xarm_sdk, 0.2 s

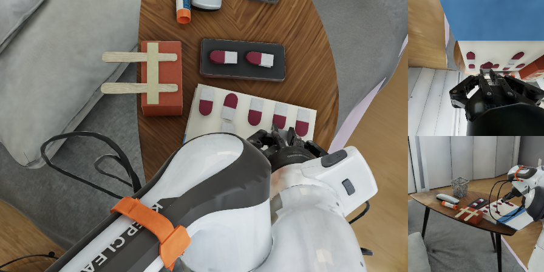R 482 -607 36, 67 -3 -74, 10 99 6, 25. Camera 299 -480 629, 27 0 -96, 10 -99 3
arm.set_servo_cartesian([482.5, -607.2, 35.8, 175.7, 41.7, 171.3])
arm.set_gripper_position(240)

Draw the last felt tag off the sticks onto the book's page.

arm.set_servo_cartesian([483.3, -606.6, 34.7, 175.7, 41.7, 171.3])
arm.set_gripper_position(3)
